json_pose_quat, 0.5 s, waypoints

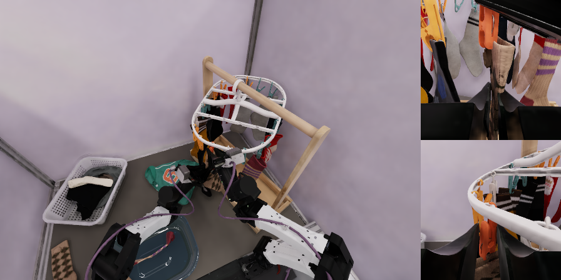R 345 -214 388, 93 4 38, 7 -100 -7, 20. L 345 -207 289, 22 -85 48, -97 -24 2, 5. Camera -59 -41 916, 63 -26 -73, -38 -92 0
{"right": {"position": [0.345, -0.214, 0.388], "rotation": [0.049, -0.558, 0.011, -0.828], "gripper": 0.020}, "left": {"position": [0.345, -0.207, 0.289], "rotation": [0.536, 0.406, -0.307, 0.674], "gripper": 0.005}}

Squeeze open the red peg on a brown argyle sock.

{"right": {"position": [0.346, -0.211, 0.383], "rotation": [0.051, -0.566, -0.001, -0.823], "gripper": 0.009}, "left": {"position": [0.345, -0.206, 0.298], "rotation": [0.535, 0.394, -0.301, 0.684], "gripper": 0.000}}
